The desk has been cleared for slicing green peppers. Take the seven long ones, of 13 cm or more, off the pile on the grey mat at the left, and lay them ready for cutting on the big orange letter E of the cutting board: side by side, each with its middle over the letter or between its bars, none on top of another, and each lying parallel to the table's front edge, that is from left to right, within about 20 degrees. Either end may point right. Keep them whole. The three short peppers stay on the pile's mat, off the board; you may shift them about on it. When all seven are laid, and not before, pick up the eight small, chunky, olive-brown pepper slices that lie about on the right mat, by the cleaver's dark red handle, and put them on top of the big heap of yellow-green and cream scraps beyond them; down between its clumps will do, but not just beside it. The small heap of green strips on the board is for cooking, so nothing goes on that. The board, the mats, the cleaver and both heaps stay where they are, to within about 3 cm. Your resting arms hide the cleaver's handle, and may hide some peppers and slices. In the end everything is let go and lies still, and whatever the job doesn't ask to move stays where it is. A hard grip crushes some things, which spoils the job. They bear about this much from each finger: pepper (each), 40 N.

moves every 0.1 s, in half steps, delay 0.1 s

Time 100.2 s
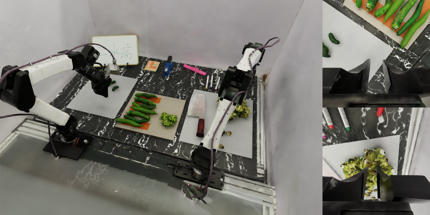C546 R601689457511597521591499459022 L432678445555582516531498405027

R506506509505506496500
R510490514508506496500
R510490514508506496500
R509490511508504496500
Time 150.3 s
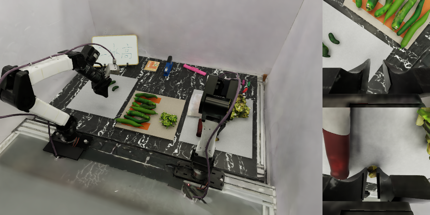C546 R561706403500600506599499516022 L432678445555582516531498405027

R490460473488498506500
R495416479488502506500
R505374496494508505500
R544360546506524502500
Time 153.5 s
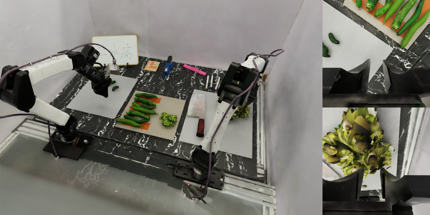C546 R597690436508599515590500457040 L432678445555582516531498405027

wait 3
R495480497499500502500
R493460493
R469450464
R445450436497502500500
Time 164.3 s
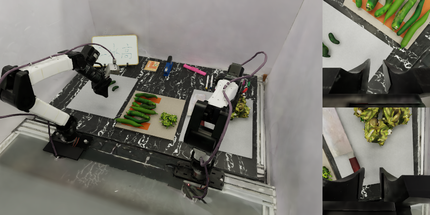C546 R568675414526582550589500454036 L432678445555582516531498405027

R507512510
R507514507
R507514507
R507512505
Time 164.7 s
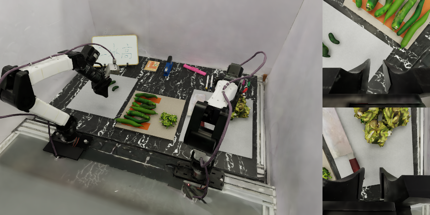C546 R569675414527582551589499454036 L432678445555582516531498405027

R507508505
R503506502
R502506501
hold
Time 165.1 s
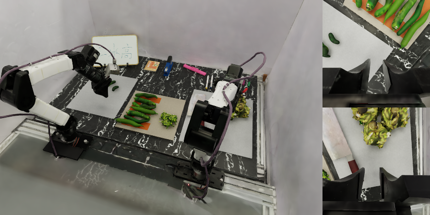C546 R569676415529581551588498453036 L432678445555582516531498405027

hold
hold
hold
hold
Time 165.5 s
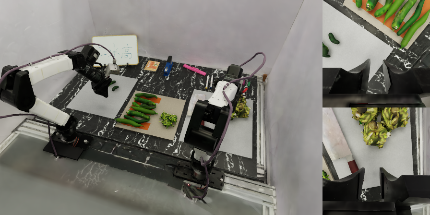C546 R570677415529581551588498453036 L432678445555582516531498405027

hold
hold
hold
hold
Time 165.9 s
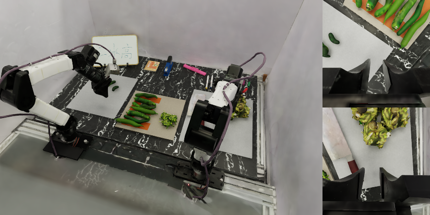C546 R570677415529581551588498453036 L432678445555582516531498405027

hold
hold
hold
hold
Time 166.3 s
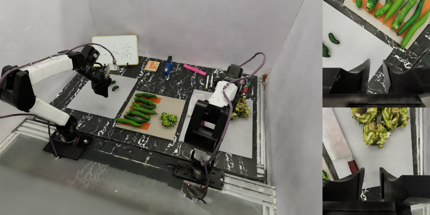C546 R570677415529581551588498453036 L432678445555582516531498405027

done
